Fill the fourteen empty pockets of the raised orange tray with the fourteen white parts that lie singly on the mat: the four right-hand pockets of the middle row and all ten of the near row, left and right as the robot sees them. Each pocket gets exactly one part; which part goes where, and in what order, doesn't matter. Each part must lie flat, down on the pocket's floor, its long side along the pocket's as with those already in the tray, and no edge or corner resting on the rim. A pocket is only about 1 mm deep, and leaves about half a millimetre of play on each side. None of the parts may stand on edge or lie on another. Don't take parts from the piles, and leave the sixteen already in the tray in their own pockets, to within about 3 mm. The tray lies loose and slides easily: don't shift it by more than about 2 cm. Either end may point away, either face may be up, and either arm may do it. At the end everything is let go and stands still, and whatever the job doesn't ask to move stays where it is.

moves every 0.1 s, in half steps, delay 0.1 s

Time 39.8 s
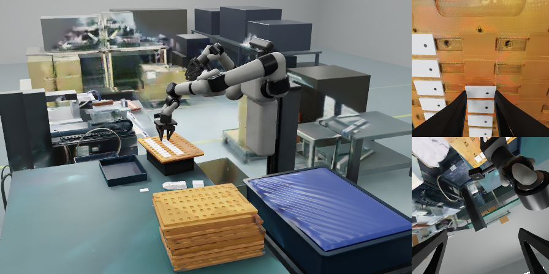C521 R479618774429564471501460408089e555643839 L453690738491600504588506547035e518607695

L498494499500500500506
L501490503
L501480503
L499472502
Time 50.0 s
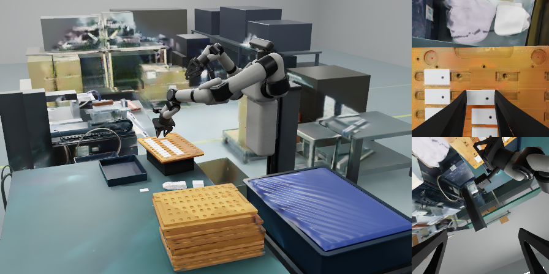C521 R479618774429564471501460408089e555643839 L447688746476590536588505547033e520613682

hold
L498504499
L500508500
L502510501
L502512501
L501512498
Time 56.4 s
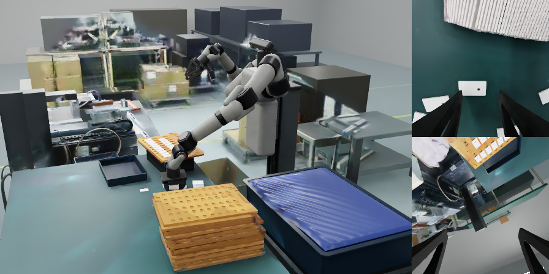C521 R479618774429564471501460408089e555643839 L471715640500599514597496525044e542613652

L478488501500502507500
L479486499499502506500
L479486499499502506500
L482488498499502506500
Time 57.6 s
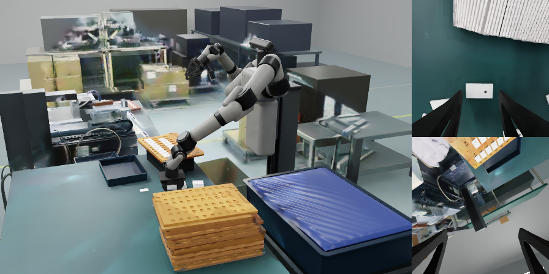C521 R479618774429564471501460408089e555643839 L469714641498599513597499524044e542614652

hold
L501504503
L501510503
L502514504
L502514504
L503514502
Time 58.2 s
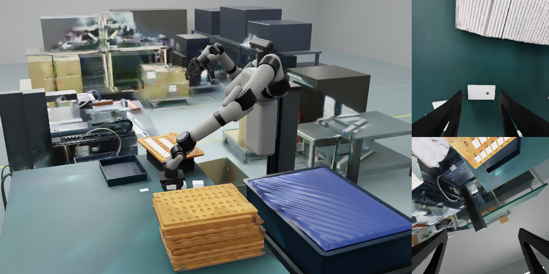C521 R479618774429564471501460408089e555643839 L468715641497599513597500524044e541614652

L502512501
L502510501503500499495
L503510502503500499495
L506508501501498498495
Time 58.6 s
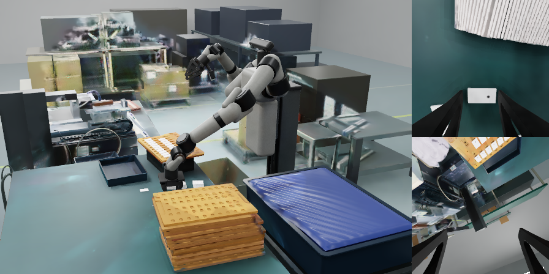C521 R479618774429564471501460408089e555643839 L468716641497599514597500523041e541615653

L506506501499498497495
L504504500498500499495
L503504502500500500495
L506496501501500498495
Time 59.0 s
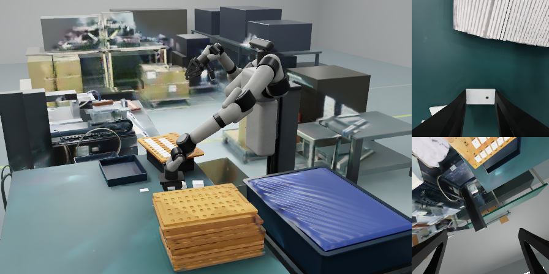C521 R479618774429564471501460408089e555643839 L468716641497599514597500523034e541615653

L505484496501500498495
L506472494499500497495
L505460491498498499508
L505466491
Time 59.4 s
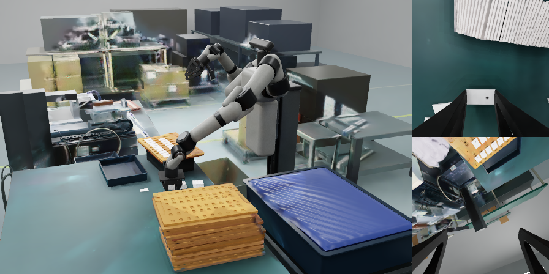C521 R479618774429564471501460408089e555643839 L468713642497599514597500522033e542614652

L505478491
L507492493
L508498498
L507500500
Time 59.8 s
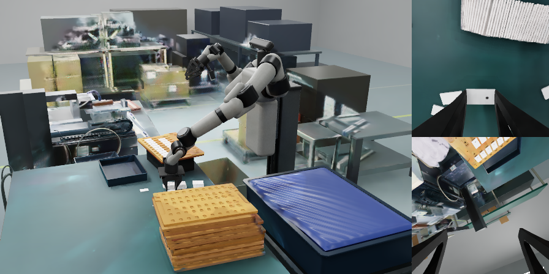C521 R479618774429564471501460408089e555643839 L468709641496599513597501523033e543611651

L506500499
L507500497
L507500497
L505500496
hold
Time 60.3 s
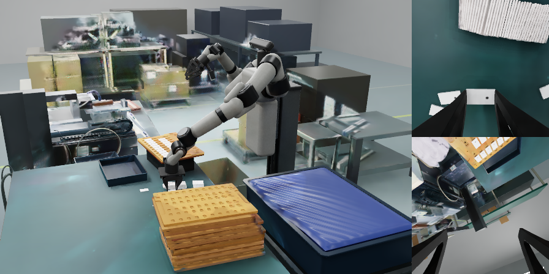C521 R479618774429564471501460408089e555643839 L468709641497599514597500523033e543610651

hold
hold
L500488500
L501476498
L495450516
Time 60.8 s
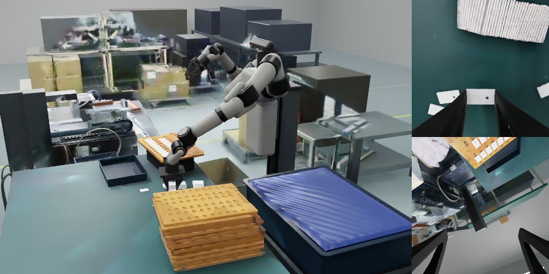C521 R479618774429564471501460408089e555643839 L469708641497599514597499523033e544609651

L491432534
L478416573505498503500
L471412600506496506500
L471424619507494507500
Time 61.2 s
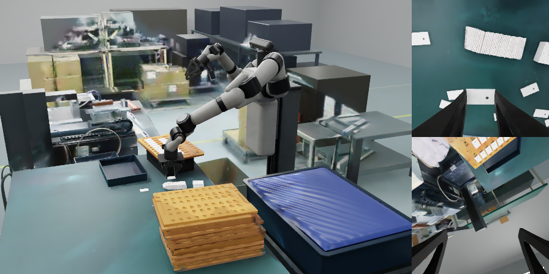C521 R479618774429564471501460408089e555643839 L467695651497599516597499526033e546601651

L469434627509492508500
L464454635511492509500
L461468643512492512500
L460484649513490513500
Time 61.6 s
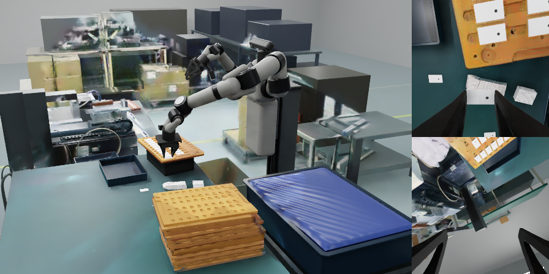C521 R479618774429564471501460408089e555643839 L462684676492597522594501533033e544595655

L461494650514490511500
L463500651513492510500
L469508653514492508500
L468504654514492508500
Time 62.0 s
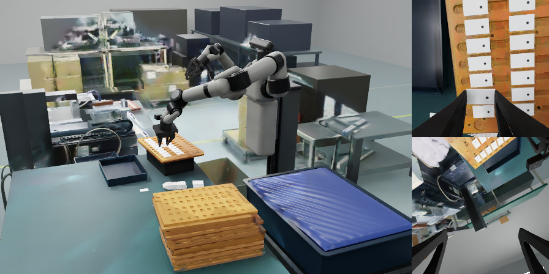C521 R479618774429564471501460408089e555643839 L454682704482594529591504541033e535598662

L466502653512492507500
L469502641510492506500
L472502633509494505500
L477504613505498503500
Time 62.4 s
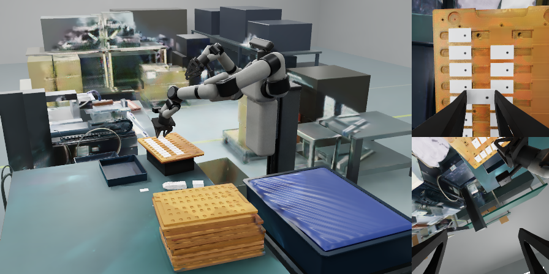C521 R479618774429564471501460408089e555643839 L448683732477591534588505547033e525606673

L480506601
L483512577
L485518559
L488520530
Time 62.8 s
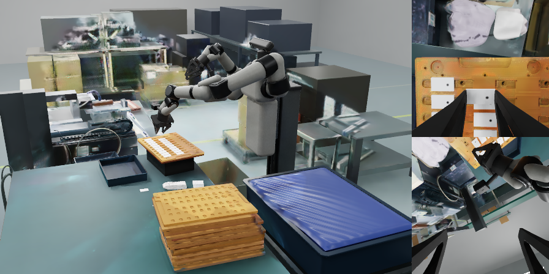C521 R479618774429564471501460408089e555643839 L445685750477590536588504547033e519611685

L493518512
L494508501
L494504499
L494500499
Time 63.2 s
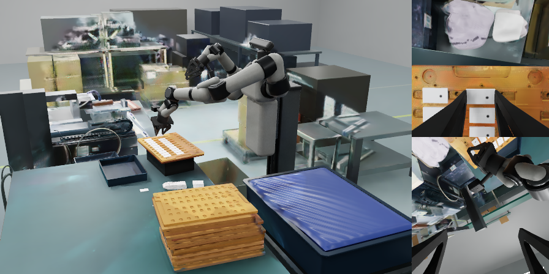C521 R479618774429564471501460408089e555643839 L445688752477590536588503547033e518613688

L494502499
L494500499
L494500499
hold
hold
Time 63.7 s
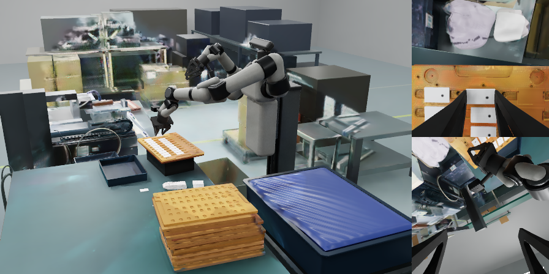C521 R479618774429564471501460408089e555643839 L445688752476590536588504548033e518613688

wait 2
L499504502
L500510500
L500514500
L500514500
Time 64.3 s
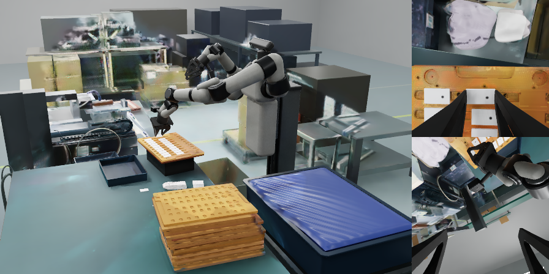C521 R479618774429564471501460408089e555643839 L444689752476590536588505548033e518614688

L503510499
L504508500
L509506494
L514506490
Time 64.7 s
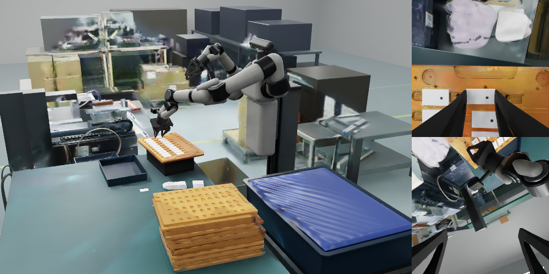C521 R479618774429564471501460408089e555643839 L444690752475590535588505548033e518615688

L515506491
L512506496
L512506500
L514506504
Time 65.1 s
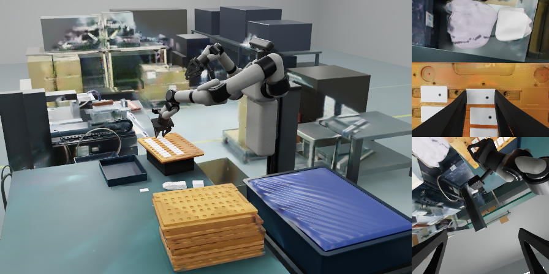C521 R479618774429564471501460408089e555643839 L445690751474590535588506548033e519615686

L514506504
L511506502
L508504498
L508504498
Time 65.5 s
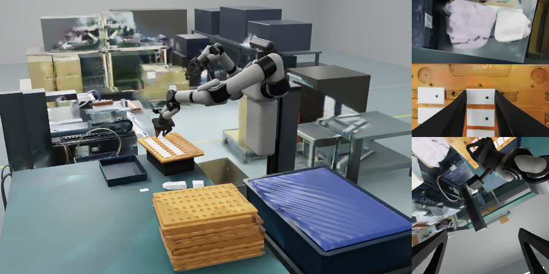C521 R479618774429564471501460408089e555643839 L446690752474590536588507547033e519615686

L508506498
L508504498
L507504500
L507504500
L506504499
L504504498
L503504495
L503504495
L503504495
L503504495
L503504495
L503504495
L502504497
L502504497
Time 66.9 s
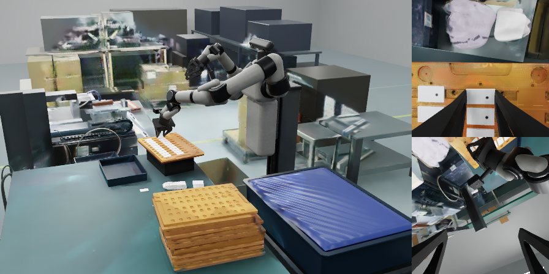C521 R479618774429564471501460408089e555643839 L446690751474590536588506548033e519615686

L502504497
L500502496
L501504494
L501502494
L501502494
L500504493
L499504494
L499502494
L500502496
L500502496
L500502496
L499502497500500500514
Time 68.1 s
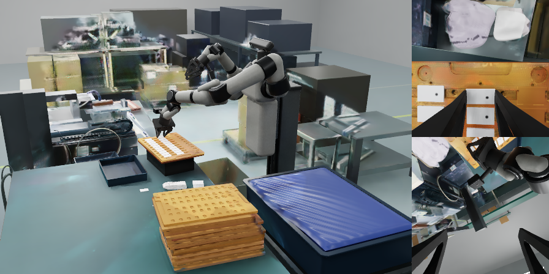C521 R479618774429564471501460408089e555643839 L446690751475590536588506547033e519615685

L498500499500500500512
L497494501502500501506
L499490502
L498480499
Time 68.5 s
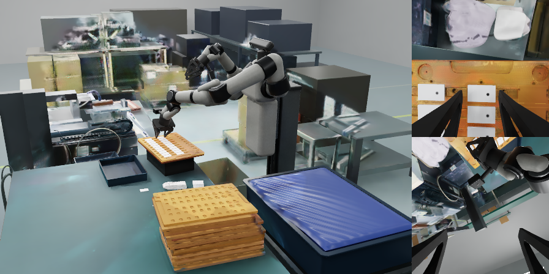C521 R479618774429564471501460408089e555643839 L447690751475590536588505547044e519615685

L497470498
L496464469
L495462443
L492468399498498503500
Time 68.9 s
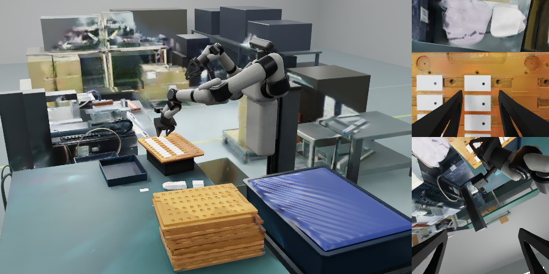C521 R479618774429564471501460408089e555643839 L449688747477590536588503547044e521613681

L494476376494500501500
L497482364493502500500
L497482360493502500500
L497480360490504501500
